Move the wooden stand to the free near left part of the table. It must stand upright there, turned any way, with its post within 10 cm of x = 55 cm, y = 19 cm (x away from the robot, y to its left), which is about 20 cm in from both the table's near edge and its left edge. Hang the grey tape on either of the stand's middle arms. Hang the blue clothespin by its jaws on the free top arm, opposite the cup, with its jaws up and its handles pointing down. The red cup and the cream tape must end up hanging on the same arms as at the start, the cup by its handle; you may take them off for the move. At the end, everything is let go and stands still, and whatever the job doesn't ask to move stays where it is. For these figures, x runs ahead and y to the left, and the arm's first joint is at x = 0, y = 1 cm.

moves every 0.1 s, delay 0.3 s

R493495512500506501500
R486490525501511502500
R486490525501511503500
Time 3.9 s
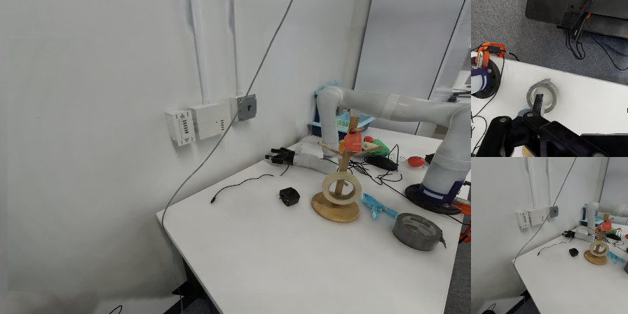C527 R627542309524597505438520424086e678460209

R481488534501515503500
R479487540501517504500
R477485543501518504500
R475485547501520504500
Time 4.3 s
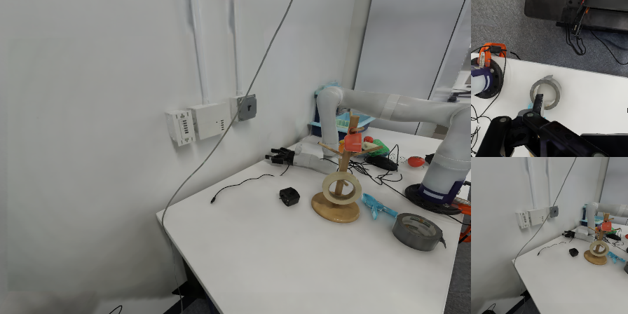C527 R625540312524597505433520429086e676459211

R473485549501521504500
R474487547500520504500
R474488549500520504500
R474489550500521504500
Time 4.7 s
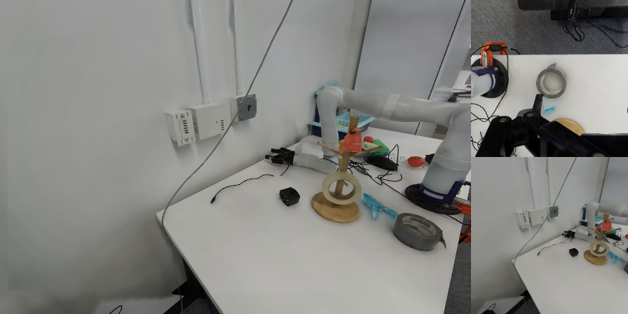C527 R619536322521598503421518441086e669455220

R475490547501520504500
R475491548501520504500
R474492548501520504500
R475492546500520504500
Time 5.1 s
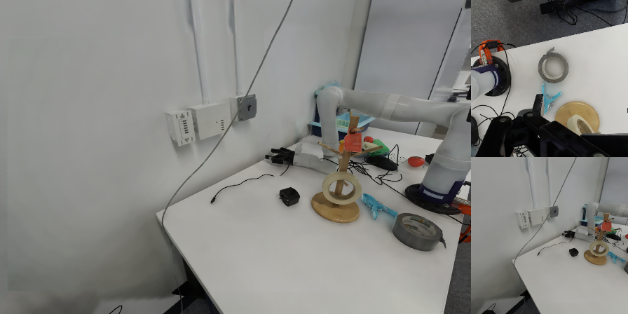C527 R612533336516599501410515459086e661454232

R474493548500520504500
R474494549500521504500
R476494546500520504500
R476494547500520504500
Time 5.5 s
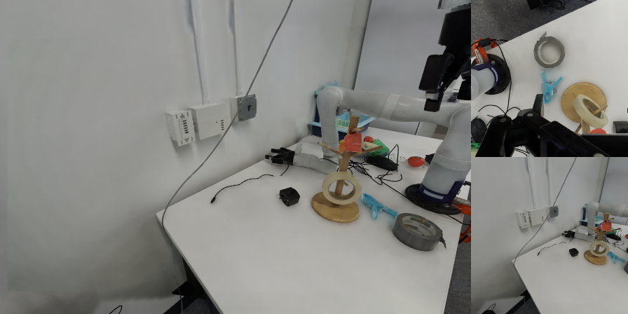C527 R605532347512599500404512476086e654454243

R475494547500520504500
R476494545500519504500
R476494545499520504500
R477494543499519503500
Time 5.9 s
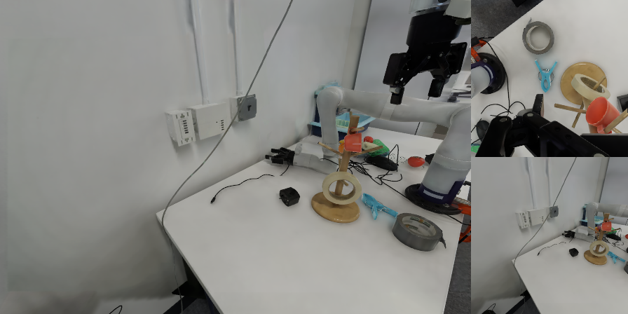C527 R600531358509600500401509492086e649456252

R479494540499517503500
R482494534499515503500
R485495529499513502500
R488494524499511502500
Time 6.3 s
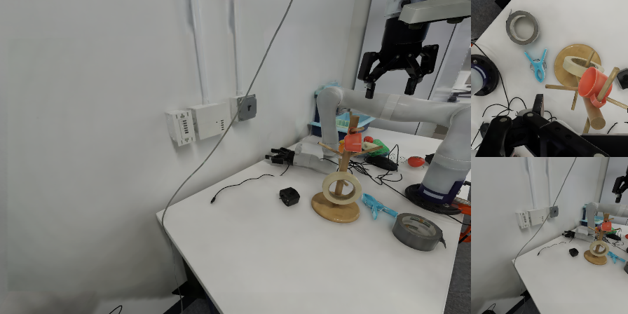C527 R592531371504600500401504511086e643460263

R490494520499509502500
R492494517499508502500
R493495514499507501500
R494495513499506501500
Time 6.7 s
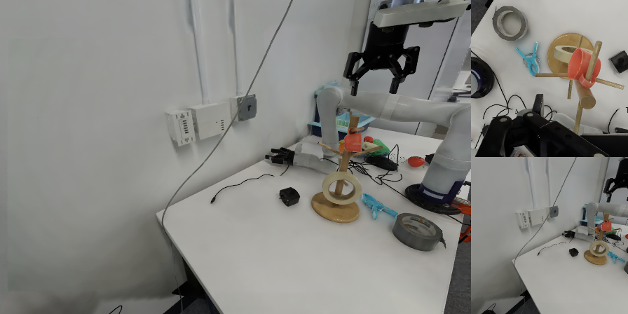C527 R589531378503600501402503520086e640464270

R494495512499506501500
R494495512499506502500
R496496510499505502500
R497496507498504501500
